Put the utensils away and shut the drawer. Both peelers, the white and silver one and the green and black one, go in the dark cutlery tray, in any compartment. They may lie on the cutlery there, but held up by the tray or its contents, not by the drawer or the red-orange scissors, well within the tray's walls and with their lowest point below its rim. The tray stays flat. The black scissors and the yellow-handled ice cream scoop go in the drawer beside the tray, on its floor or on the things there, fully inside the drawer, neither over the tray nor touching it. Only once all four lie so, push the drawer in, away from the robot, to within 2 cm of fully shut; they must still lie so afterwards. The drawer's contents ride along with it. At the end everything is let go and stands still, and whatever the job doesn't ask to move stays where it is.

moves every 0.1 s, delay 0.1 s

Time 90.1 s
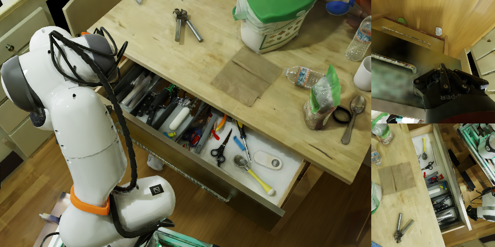C559 R422798435534580549408519533000e437644366

R532504556511498490500
R532504557511498490500
R532504557510499491500
R533504558510499492500
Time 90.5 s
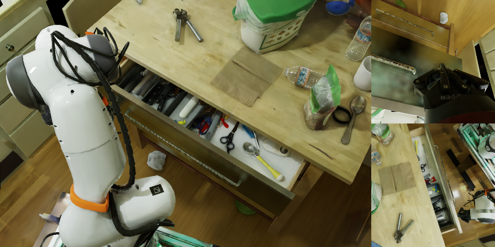C559 R431798448540572557409523534000e437648370

R533504558507499494500
R533504558504499496500
R534504558502499497500
R534503557
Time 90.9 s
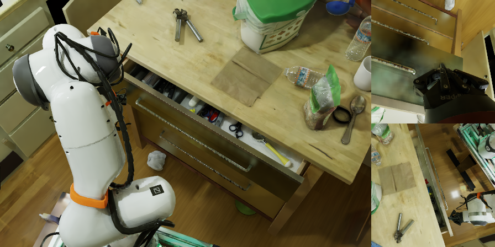C559 R439798460543567561410524537000e437653374

R530504552499497498500
R527504547498497498500
R520504538498496498500
R515504530497496498500
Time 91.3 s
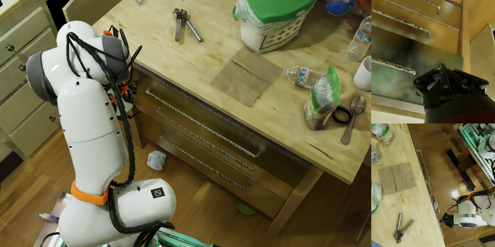C559 R448798472544565562411524538000e441657378

R511505524497496498500
R508505521497496498500
R507505519497496499500
R507505518497496499500e506511508
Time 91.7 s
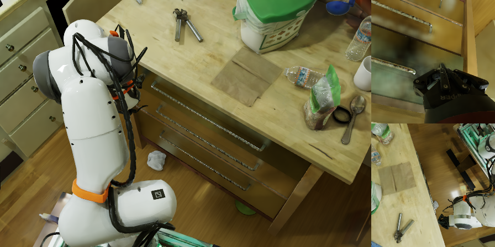C559 R451798478544565562411524538000e443659380

R506504515497497498500
R505504512497497498500
R503504510497497498500
R502504508497497499500
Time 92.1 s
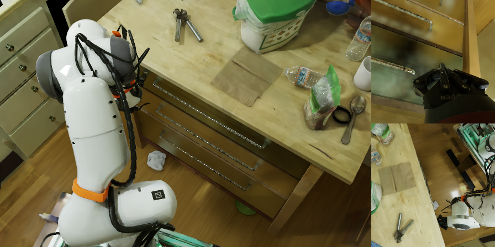C559 R453798480544565562411524538000e444661381

R501504507497497499500
R501504507497497499500
R501503506498498499500
R501502505
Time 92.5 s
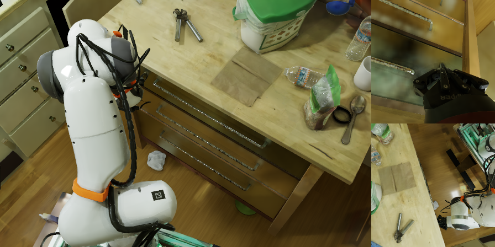C559 R453799481543566562410525536000e444661381

R501502504
R500502502
R501501502
R502500501
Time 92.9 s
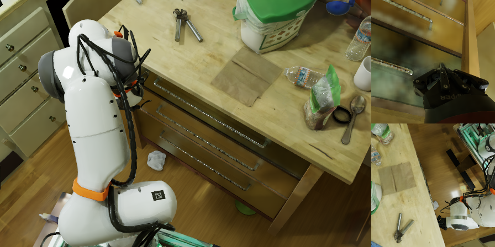C559 R452800482542566562410526534000e444662382

R502499501
R503499501
R503498501
R500498497
R497497493
R490494482500501500514
R482490471500501500509
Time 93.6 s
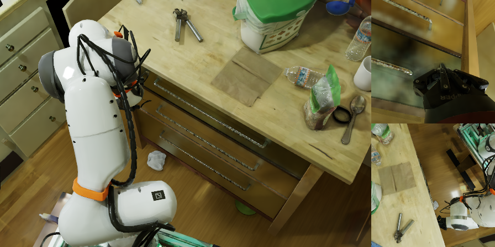C559 R452800482542566562410526534003e444662381

R474484459500501499540
R469478449500501499540
R470474448501502500540
R474472449501502500540
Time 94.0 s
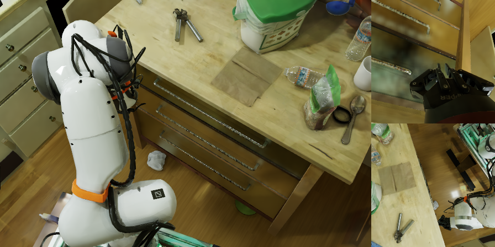C559 R445798475542567562409527532030e441658379

R484476457502502500540
R491480463502503500540
R496485471502503500540
R498489476501503500533
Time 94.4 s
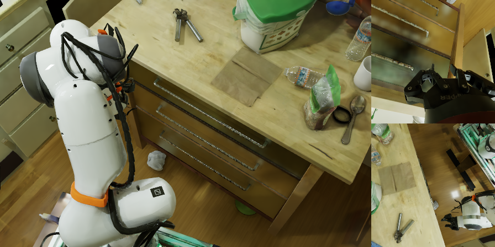C559 R441794469541567562409527532059e439653375

R499491480501503501525
R498492482501503501516
R498492482501503500507
R498492482
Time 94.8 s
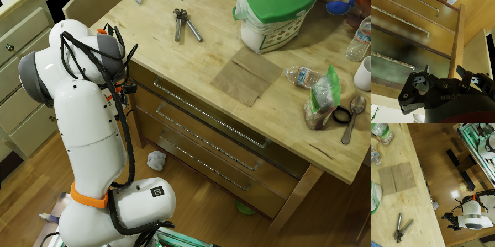C559 R441794468542567561409527533088e439652374

R498493483
R498495486
R500498491
R501500496
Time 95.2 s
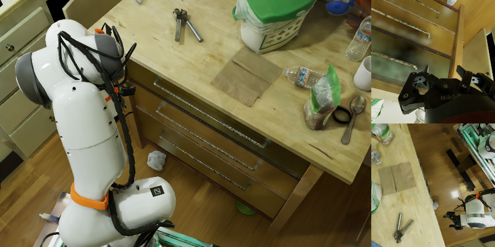C559 R440791463543566561410526535088e439650372

R502502500
R501502502
R500502503
R500502503
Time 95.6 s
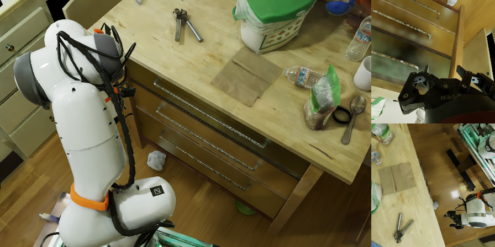C559 R440791463543566561410526535088e439649371

R500502503
R500502503
R500502503
R500502503
R500502503
R500503502
R501503502
R501503501
R500503501
R500503501
R499502500
hold
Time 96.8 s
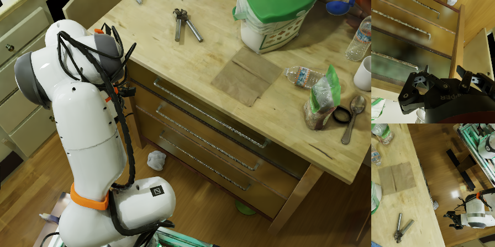C559 R440792463544566561410526535088e439650372

hold
hold
hold
hold
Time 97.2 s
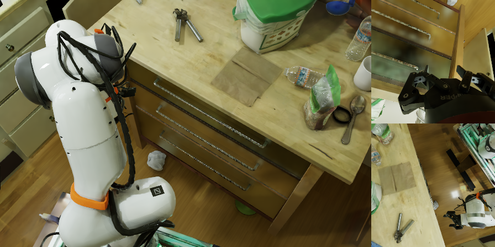C559 R440792463544566561410527535088e439650372

hold
hold
hold
hold
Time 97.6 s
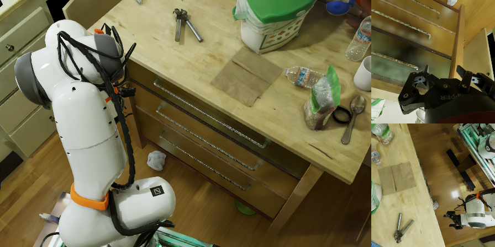C559 R440792463544566561410527535088e439650372

hold
hold
hold
hold
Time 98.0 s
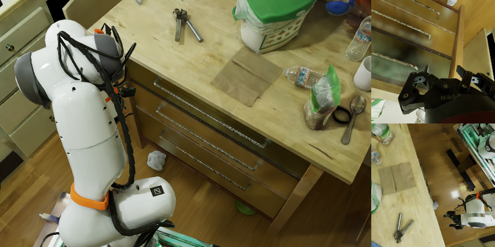C559 R440792463543566561410526535088e439650372

done
